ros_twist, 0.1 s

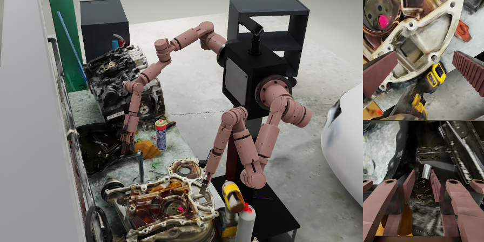R 615 -46 38, 38 41 -83, 32 -90 -30, 26. L 389 451 165, 26 1 -96, -62 -77 -18, 81. Camera 860 1474 1263, -28 -78 -56, -94 34 0

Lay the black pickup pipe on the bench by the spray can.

right_twist: {linear: {x: 0.004, y: -0.003, z: 0.008}, angular: {x: 0.00, y: 0.00, z: 0.00}}
right_gripper: {position: 0.027}
left_twist: {linear: {x: 0.000, y: 0.000, z: 0.000}, angular: {x: 0.00, y: 0.00, z: 0.00}}
left_gripper: {position: 0.081}
